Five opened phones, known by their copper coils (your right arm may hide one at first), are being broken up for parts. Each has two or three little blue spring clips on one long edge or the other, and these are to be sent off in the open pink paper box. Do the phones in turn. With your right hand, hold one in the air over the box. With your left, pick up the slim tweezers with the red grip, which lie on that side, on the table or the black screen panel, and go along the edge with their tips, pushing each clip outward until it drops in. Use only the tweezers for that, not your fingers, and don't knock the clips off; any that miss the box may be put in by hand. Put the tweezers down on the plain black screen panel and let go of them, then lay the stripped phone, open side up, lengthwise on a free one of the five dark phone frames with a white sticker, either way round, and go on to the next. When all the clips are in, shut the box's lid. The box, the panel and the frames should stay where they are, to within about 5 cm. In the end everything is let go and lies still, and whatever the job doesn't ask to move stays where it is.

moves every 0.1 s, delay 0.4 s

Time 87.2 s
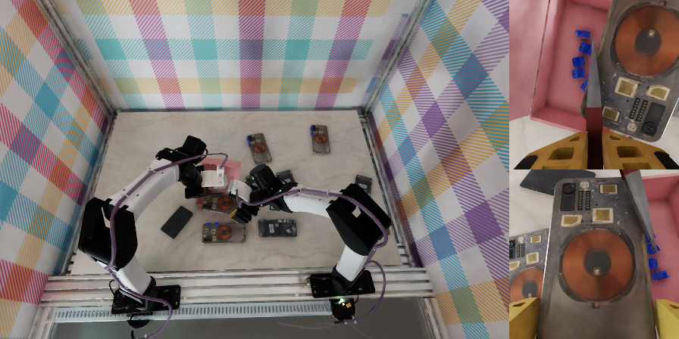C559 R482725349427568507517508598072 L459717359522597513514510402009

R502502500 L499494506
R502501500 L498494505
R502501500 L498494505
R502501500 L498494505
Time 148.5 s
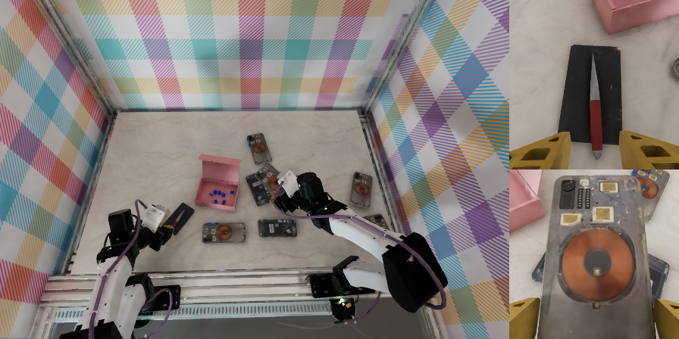C559 R525717362458565563575486564072 L427729332534572561588499452031

R516521513498521501490
R515516510499517500490
R514516507500514499490
R512515505500511498490
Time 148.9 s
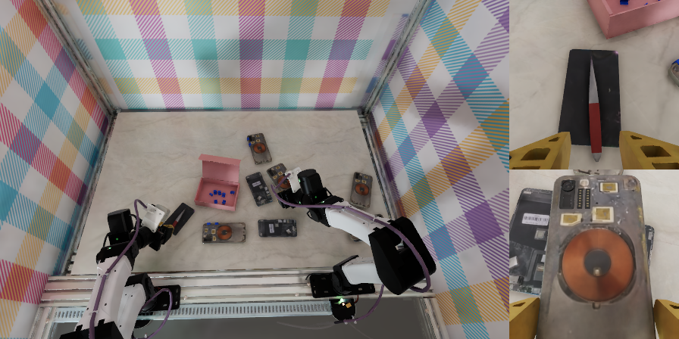C559 R532727367471573562589497545072 L427728332535571561587499452031

R511515505500509497490
R511515504500508496490
R511512504501508496490
R511512503501507495490
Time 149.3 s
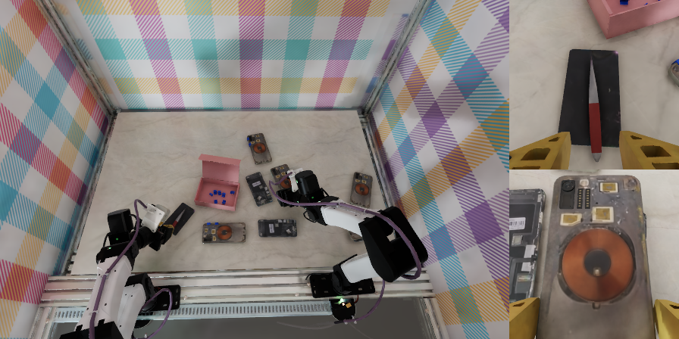C559 R533731368475573563594502535072 L427728332535571561587499452031

R511512503501506495490
R511512503501505495490
R510510502501505495490
R510508502501505494490
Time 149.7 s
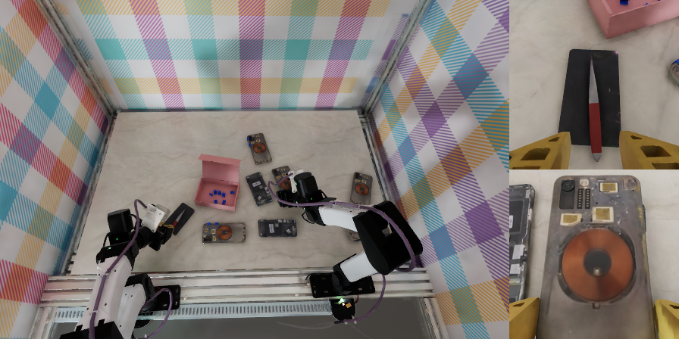C559 R534734369477574563595503531072 L427728332535571561587499452031

R510506502501504494490
R510505502500504494490
R510506501500504494490
R510506501500504494490
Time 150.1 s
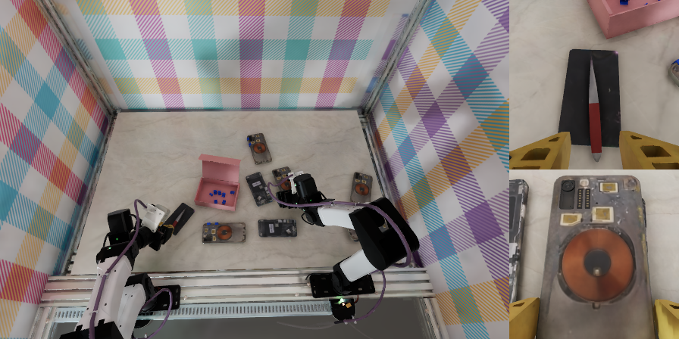C559 R534736369477573564595503531072 L427728332535571561587499452031

R509505501500503495490
R507503500500502496490
R504502500
R503501500
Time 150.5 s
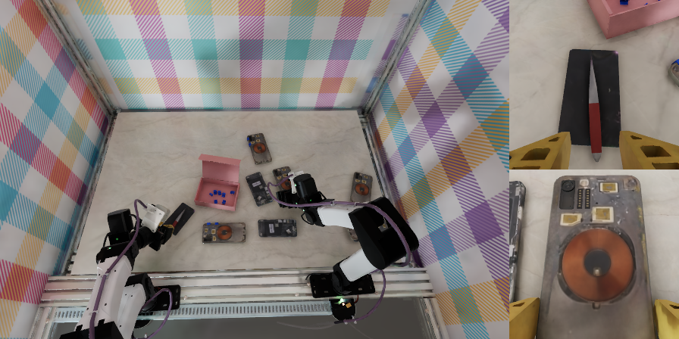C559 R535736369478573564596502529072 L427728332535571561587499452031

R501501499
hold
hold
hold
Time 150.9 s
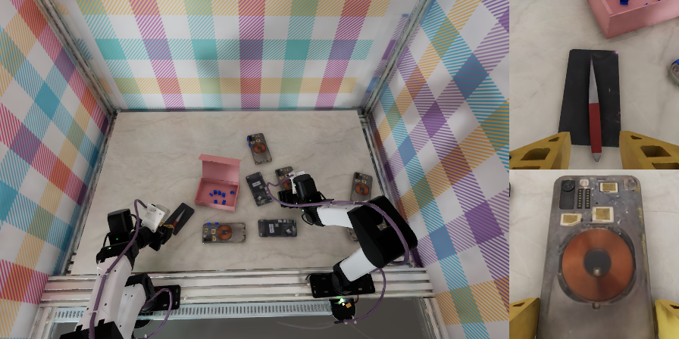C559 R536737370482574565596499527072 L427728332535571561587499452031

R500501499499500500521
R500501499499500500521
R500501499499500500517
R500502498
R500502498
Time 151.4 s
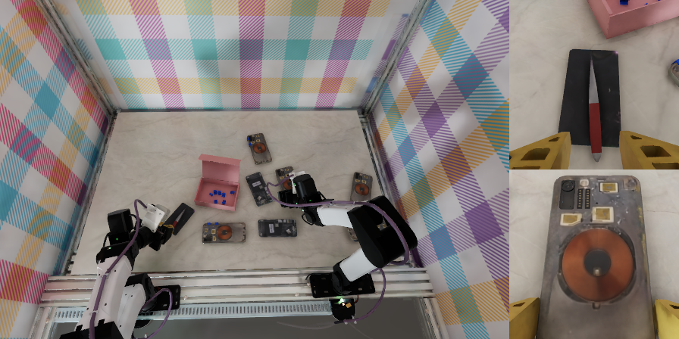C559 R537737370483574566596499526076 L427728332535571561587499452031

R500502498
R500497498
R500491498
R500478498
R499463500
R495446505
R493439507
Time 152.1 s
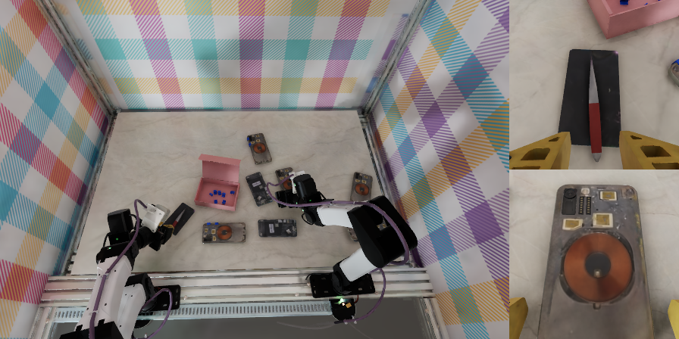C559 R537737370483574566596499526092 L427728332535571561587499452031

R491454514497500499500
R491473519495501498500
R492490523493501497500
R496504514492501496500
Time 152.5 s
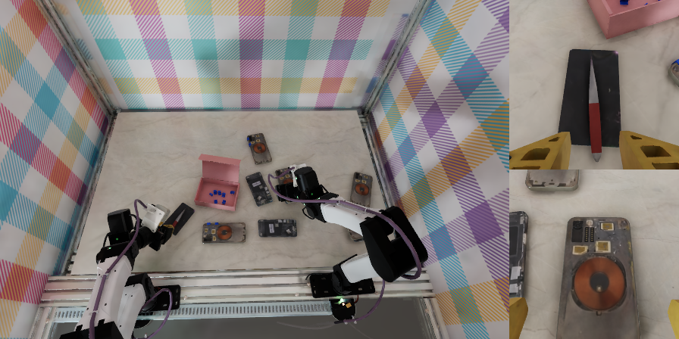C559 R534721374481570569596500527092 L427728332535571561587499452031

R495509518493501497500
R493509524495501498500
R489508536496501499500
R491506527
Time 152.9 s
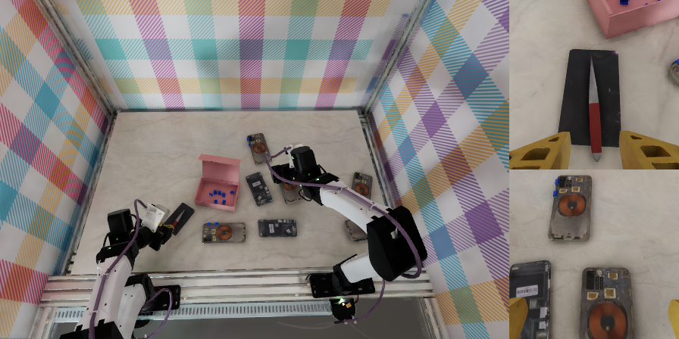C559 R529711383481570569596500527092 L427728332535571561587499452031

R490509526
R489512528
R484517535498501500500
R489515526
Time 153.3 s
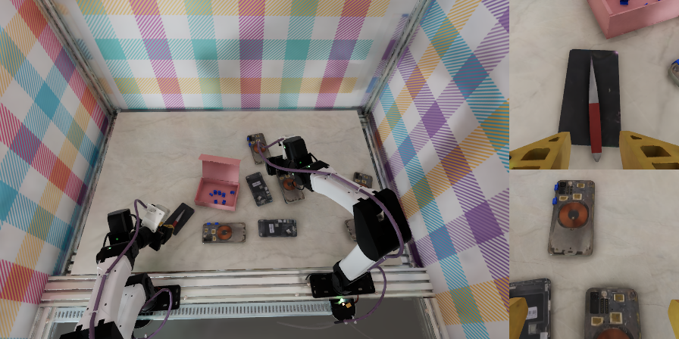C559 R525712391482572567596500527092 L427728332535571561587499452031

R487517522
R484516522
R481517525
R482518521
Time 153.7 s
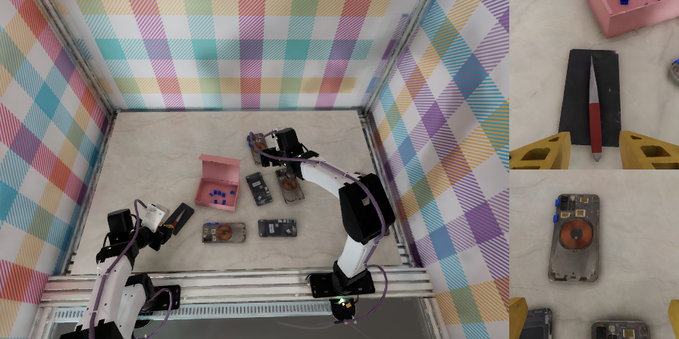C559 R520716400482573566596499527092 L427728332535571561588499452031

R485513514501502502500
R487509511501503503500
R489507510502503503500
R489508509502503503500
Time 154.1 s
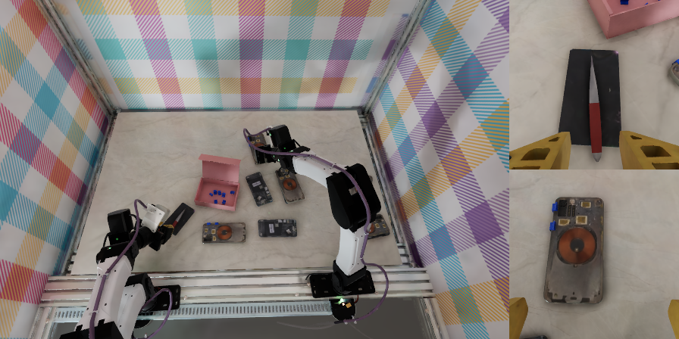C559 R516722407483574565596498527092 L427728332535571561588499452031

R490509507501502502500
R491509507
R491508507501502502500
R492508508501502502500
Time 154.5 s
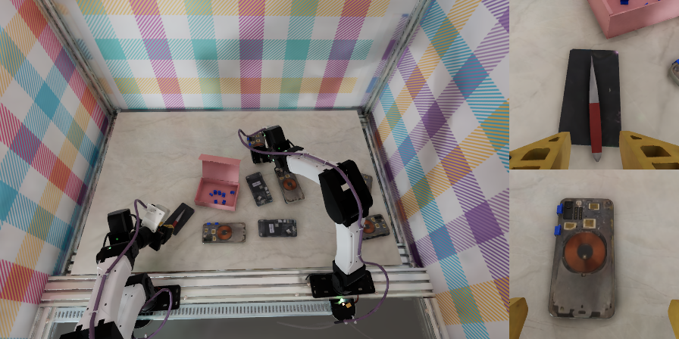C559 R513725409483573566596499527092 L427728332535571561588499452031

R492508506501502502500
R494506506500502502500
R496504505500502502500
R497502505500503502500
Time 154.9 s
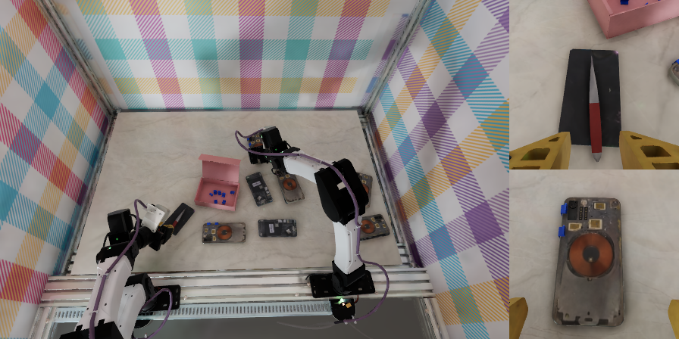C559 R511727409483573566596499527092 L427728332535571561588499452031

R497503504500502502500
R498504503
R498505502
R498503501
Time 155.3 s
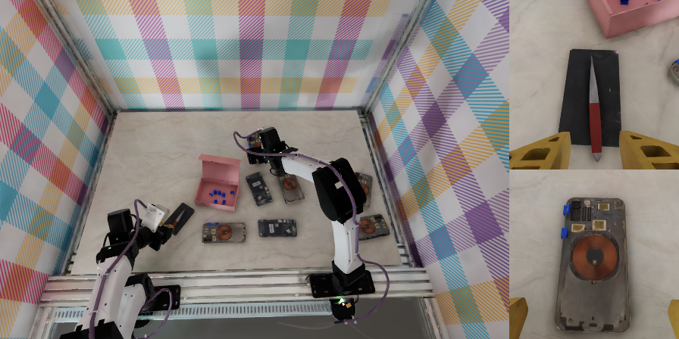C559 R510727410482573566596499527092 L427728332535571561588499452031

R499501501
R499498501
R499498502
hold
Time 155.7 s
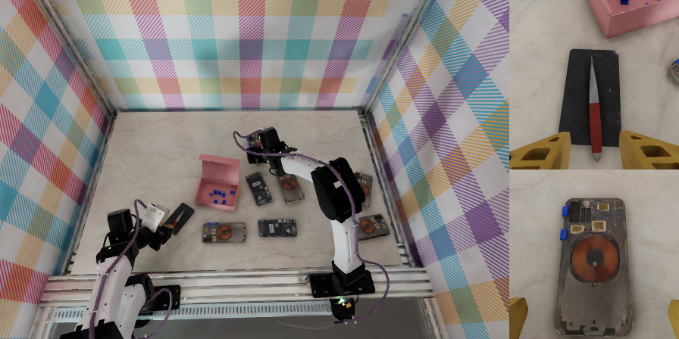C559 R510729410483573566597500525092 L427728332535571561588499452031

hold
hold
R501502499
R501502499
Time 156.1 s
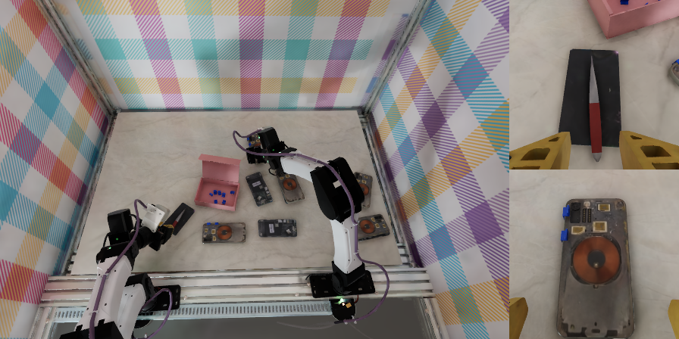C559 R509728411482572567597501525092 L427728332535571561588499452031

R501502499
R501502499
R501502499
R501501499
hold
R501501499
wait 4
R499510503
R497517506
R497516507
R497514508
R496506510
R495502512504500502500
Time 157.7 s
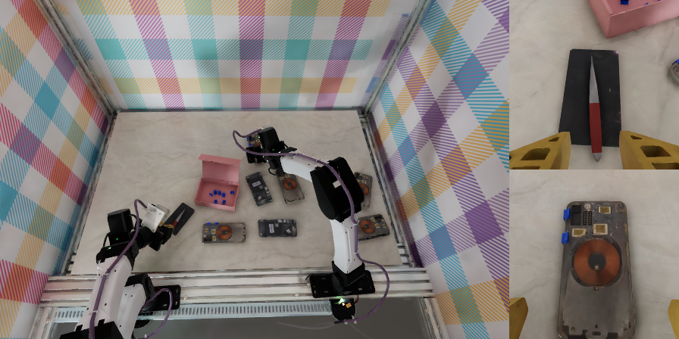C559 R509729411482573566597501525092 L427728332535571561588499452031

R495502511504500502500
R496502509503500501500
R497502508503500501500
R497501507503500501500
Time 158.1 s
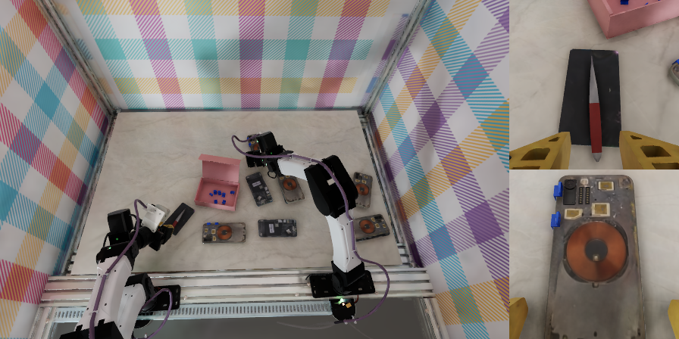C559 R509737412483575565597500525092 L427728332535571561588499452031

R498502507503500501500
R498502506
R499501505
R499500504
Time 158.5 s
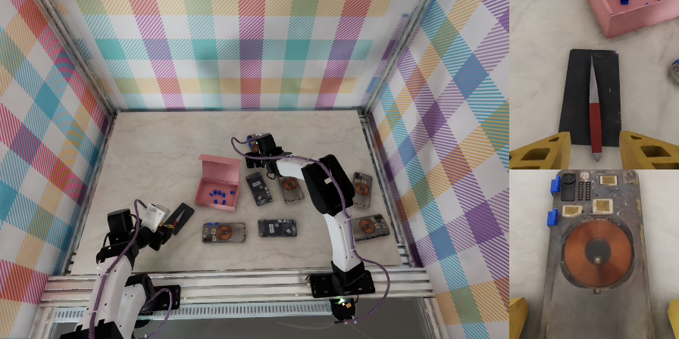C559 R508740412483574565597500525092 L427728332535571561588499452031

R500500503
R500500503
R500500503
R500500503
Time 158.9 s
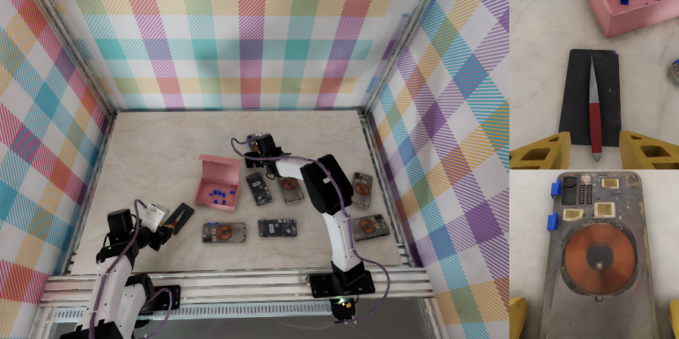C559 R508741413483573566597500525092 L427728332535571561588499452031

R500500502
hold
hold
hold
hold
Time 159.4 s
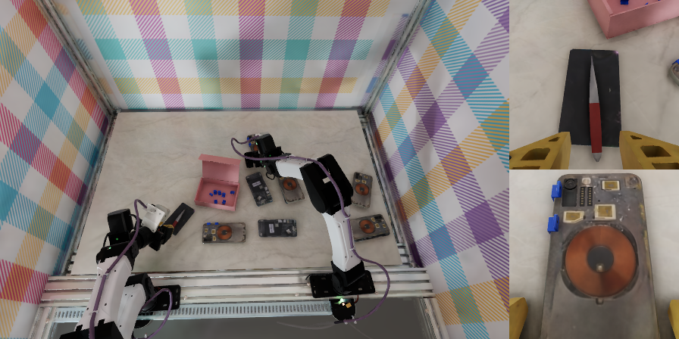C559 R507741414482573567597501525092 L427728332535571561588499452031

hold
R501500500500500500462
R501500500500500500462
R501501500500500500480
R500501499499500500483
R500501499499500500483
R500501499499500500483
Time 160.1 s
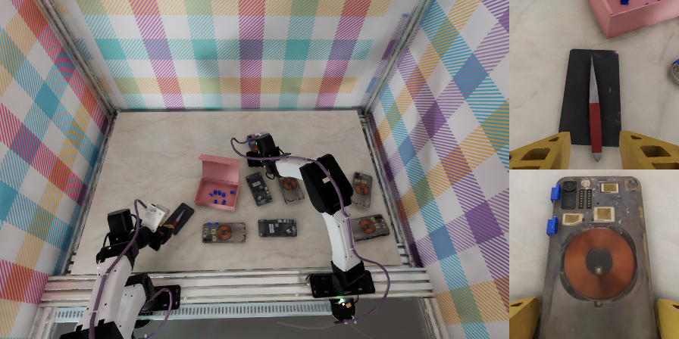C559 R507741414483572567597500525072 L427728332535571561588499452031

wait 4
R500495499502500501490
R500489499504499502490
R501476500507500504490
R502463500510500505490
R504449498510497504490
R506435498509494502490
R506421501510492501490
R502425505511493503490
